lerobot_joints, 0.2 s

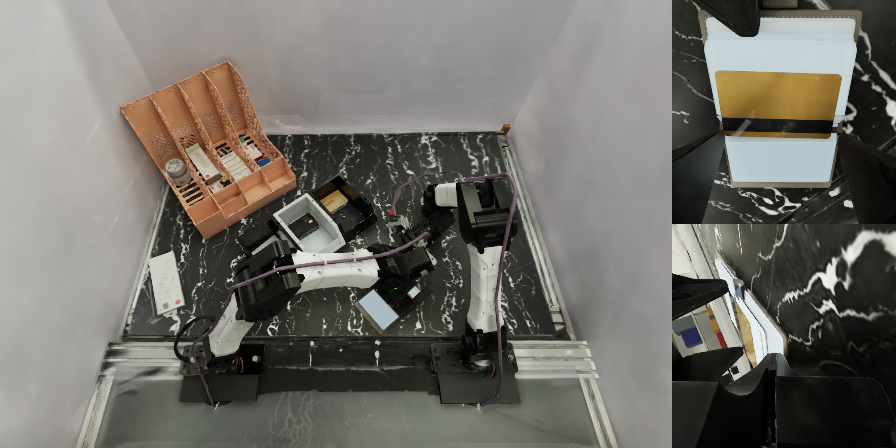R joints 7 132 78 -74 -50 -48, 227 -162 13, -49 71 -51, 32 -40 -86, 0. L joints -71 121 89 -39 -7 -19, 153 -116 32, 23 -28 -93, -77 -64 0, 91. Camera -182 10 962, 51 1 -86, 0 -100 -2
{"right_j1.pos": 7.1, "right_j2.pos": 131.9, "right_j3.pos": 77.8, "right_j4.pos": -74.5, "right_j5.pos": -49.8, "right_j6.pos": -47.7, "right_grip.pos": 0, "left_j1.pos": -71.2, "left_j2.pos": 120.6, "left_j3.pos": 89.4, "left_j4.pos": -38.8, "left_j5.pos": -7.4, "left_j6.pos": -18.8, "left_grip.pos": 100}

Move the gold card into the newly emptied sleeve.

{"right_j1.pos": 7.3, "right_j2.pos": 131.7, "right_j3.pos": 77.7, "right_j4.pos": -73.0, "right_j5.pos": -48.8, "right_j6.pos": -48.0, "right_grip.pos": 0, "left_j1.pos": -70.6, "left_j2.pos": 121.0, "left_j3.pos": 89.0, "left_j4.pos": -38.2, "left_j5.pos": -6.4, "left_j6.pos": -17.6, "left_grip.pos": 100}
